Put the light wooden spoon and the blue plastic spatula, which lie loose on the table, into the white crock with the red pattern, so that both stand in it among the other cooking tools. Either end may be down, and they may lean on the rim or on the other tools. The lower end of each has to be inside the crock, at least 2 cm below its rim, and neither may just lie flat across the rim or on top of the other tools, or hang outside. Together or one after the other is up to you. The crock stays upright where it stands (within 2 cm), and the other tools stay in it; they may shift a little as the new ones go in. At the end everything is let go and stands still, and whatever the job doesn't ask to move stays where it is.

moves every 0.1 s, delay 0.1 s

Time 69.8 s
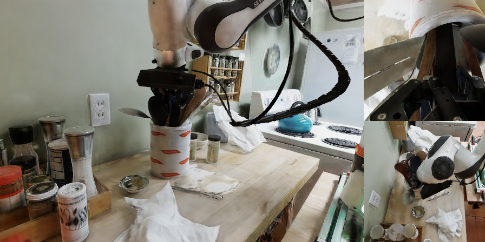C514 R496533413508587549403496524030e601427380

R504496499501500499516
R505496499501500499508
R504485495
R504474491
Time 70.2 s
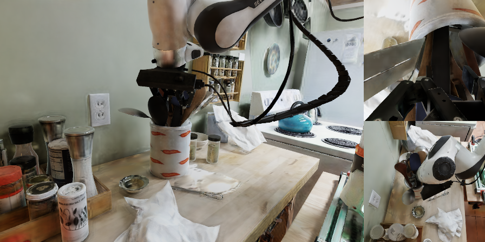C514 R496533412508587549403496523046e601426380

R503452480
R504434471
R505418463501500498512
R505410459500499498512
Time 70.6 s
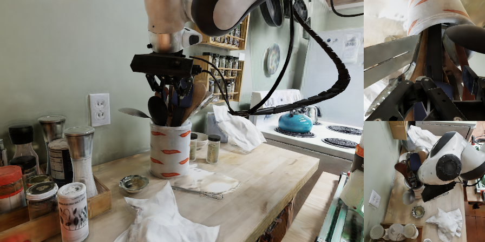C514 R493522406507587549403494524048e602426378

R507421465500499498530
R507435472500499497522
R508462485500500496520
R508482494499500496510
